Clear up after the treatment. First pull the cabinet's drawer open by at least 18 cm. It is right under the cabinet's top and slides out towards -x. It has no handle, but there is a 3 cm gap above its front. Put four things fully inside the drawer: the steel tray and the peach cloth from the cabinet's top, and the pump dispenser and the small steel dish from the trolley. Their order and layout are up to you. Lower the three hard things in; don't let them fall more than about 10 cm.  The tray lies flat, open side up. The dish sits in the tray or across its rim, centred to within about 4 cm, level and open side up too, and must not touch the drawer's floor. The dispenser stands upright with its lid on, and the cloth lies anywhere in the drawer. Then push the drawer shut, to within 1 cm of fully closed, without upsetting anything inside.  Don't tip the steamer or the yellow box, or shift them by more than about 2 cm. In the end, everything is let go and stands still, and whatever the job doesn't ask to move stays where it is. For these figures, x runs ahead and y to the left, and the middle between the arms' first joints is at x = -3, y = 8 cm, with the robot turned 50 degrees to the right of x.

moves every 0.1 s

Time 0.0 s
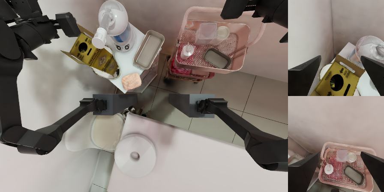C597 R569583321500565576600498501087 L415586318501567575600500499085

R495505497500498500500
R491510494500497500500
R479523487501492501500
R471533482502488501500
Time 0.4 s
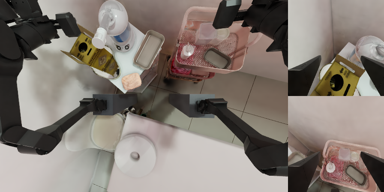C597 R564589317495564576600499508086 L415586318501567575600500499085

R462543477502484501500
R458545474503483501500
R456548473503483502500
R457548474503483502500
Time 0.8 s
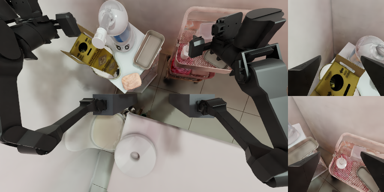C597 R547608307476561575595499531086 L415587318501567575600500499085

R457548474503483502500
R457547474503482502500
R456547474503482502500
R457546474503483502500
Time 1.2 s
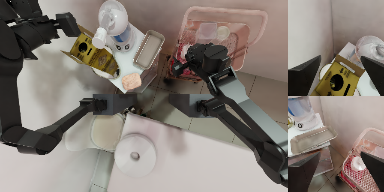C597 R529627296456558569584500554086 L415587318501567575600500499085

R456547473502483502500
R457548473502483501500
R460544475502485501500
R463539477502486502500
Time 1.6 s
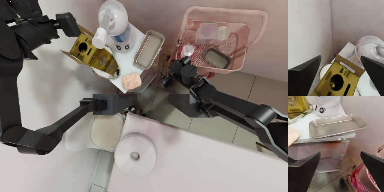C597 R512646286440555558570500572086 L415587318501567575600500499085

R474526485502491502500
R484516490502494501500
R492506497
R497502499
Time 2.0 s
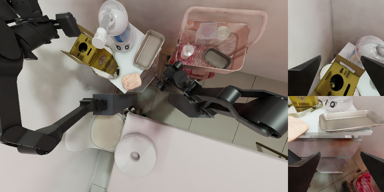C597 R507652282435553554564499577086 L415587318501567575600500499085

hold
hold
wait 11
R495502503501500501500
R490506506502500502500
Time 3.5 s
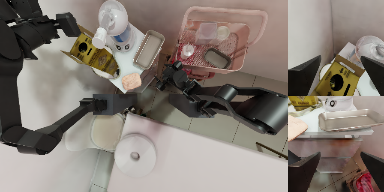C597 R505653283435553555564499577086 L415587318501567574600500499085

R480512512504500505500
R471518517506500508500
R470516518506500507500
R474512517504500506500
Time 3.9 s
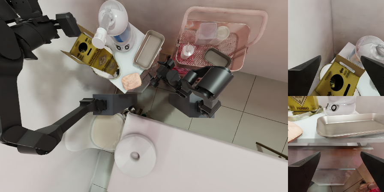C597 R495659290431542559564499577086 L415587318501567574600500499085

R479508516502500503500
R480505515502500502500
R485503513
R489504509
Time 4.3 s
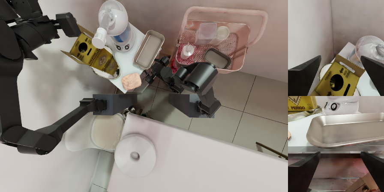C597 R488661295430540560565499576086 L415587318501567574600500499085

R496506503
R500507499
R504508497
R504509497
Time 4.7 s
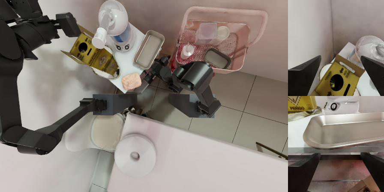C597 R487662296429537560565499576086 L415587318501567574600500499085

R506509495499499499500
R508510494497499497500
R511509492496500495500
R513508488494500493500
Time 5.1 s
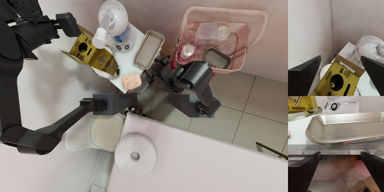C597 R489662294429538559564499577086 L415587318501567574600500499085

R518507485491500489500
R520507483488500485500
R526508478485500481500
R530508474483500480500
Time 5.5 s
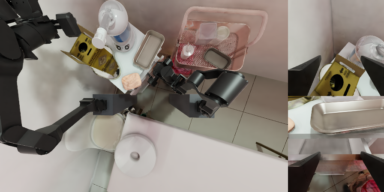C597 R496662288439560552565500576086 L415587318501567574600500499085

R536508470482500479500
R539506468482500479500
R541506466483500480500
R542506464484500481500
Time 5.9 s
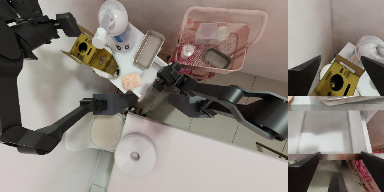C597 R510663277457583536565500576086 L415587318501567574600500499085

R541505465487500485500
R541505465489500486500
R538505467490499488500
R536505470491500490500
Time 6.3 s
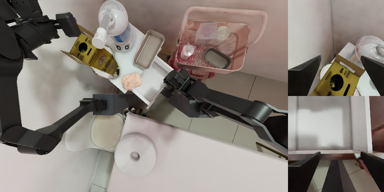C597 R524663265472593524565500576086 L415587318501567574600500499085

R529504474493500493500
R525504478495499494500
R519501484496499496500
R515500486496499496500
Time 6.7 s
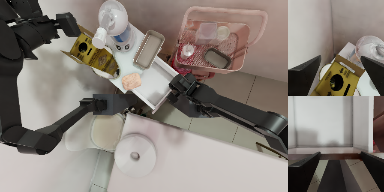C597 R533663257478596518565501576086 L415587318501567574600500499085

R510494490498500497500
R505488495
R501481499
R499477501
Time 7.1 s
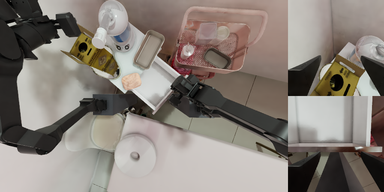C597 R535658255480597516564500577086 L415587318501567574600500499085

R499485502
R499496500
hold
hold
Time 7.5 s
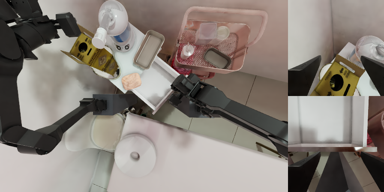C597 R534655255480597516564500577086 L415587318501567574600500499085

hold
hold
R496496500500497500500
R491494501500495500500
R479486502500489499500
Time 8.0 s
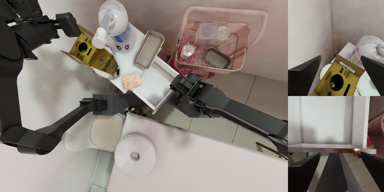C597 R532654255480597515561500579086 L415587318501567574600500499085

R470480503501484497500
R457472505502478497500
R450470506502474496500
R443472507503473497500
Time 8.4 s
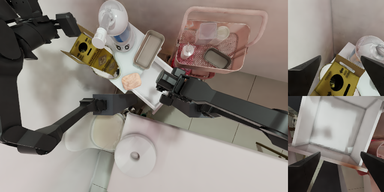C597 R515643258481598511533496594086 L415587318501567574600500499085

R441477507503474496500
R440482507502476496500
R438485508502477497500
R438491508502477496500
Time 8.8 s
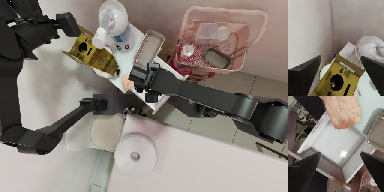C597 R491637262483598507500493600086 L415587318501567574600500499085

R437493509503477497500
R444497507502480497500
R452499506502484498500
R468500503501490498500
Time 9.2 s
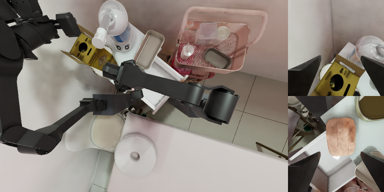C597 R470637265485599506475491596086 L415587318501567574600500499085

R479500502501493499500
R491500501500496500500
R498501500
hold
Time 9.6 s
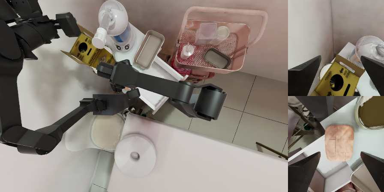C597 R466637265486599505470491595086 L415587318501567574600500499085

hold
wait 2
R497508500499500497500
R495515500498500494500
R494527501497500490500
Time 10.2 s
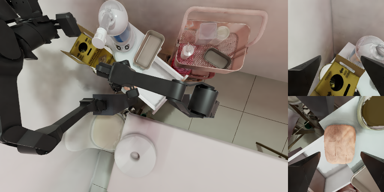C597 R465641265491600503469495595086 L415587318501567574600500499085

R494535500496500488500
R496531501497500491500
R499524500498500495500
R499512501500500498460
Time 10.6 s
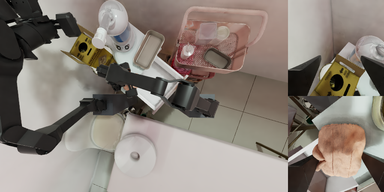C597 R464651265501600499469501595083 L415587318501567574600500499085

R500504500500500499460
R501504500500500499460
R501504500500500499460
R502504500500500499460
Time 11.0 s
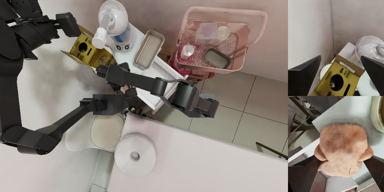C597 R463651265501600500469500595079 L415587318501567574600500499085

R502505500500500499460
R503499498500500500490
R505494498500500502490
R508483497501500505490
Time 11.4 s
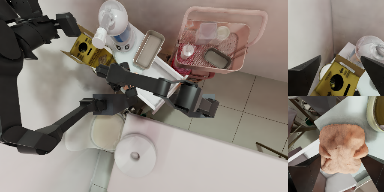C597 R464647265497600501469498595063 L415587318501567574600500499085

R510475495503500507460
R508481496502500506460
R504485497502500505468
R502492499501500503489
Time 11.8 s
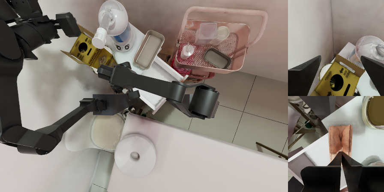C597 R467641263490599503469494595000 L415587318501567574600500499085

R501496500
hold
hold
hold
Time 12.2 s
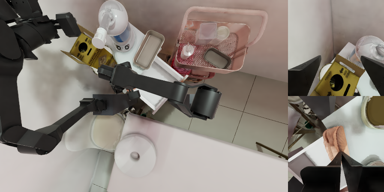C597 R467641263490599503469494595000 L415587318501567574600500499085

hold
hold
hold
hold
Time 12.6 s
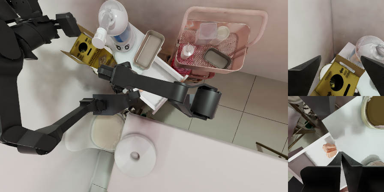C597 R467641263489599503469494595000 L415587318501567574600500499085

hold
hold
hold
hold
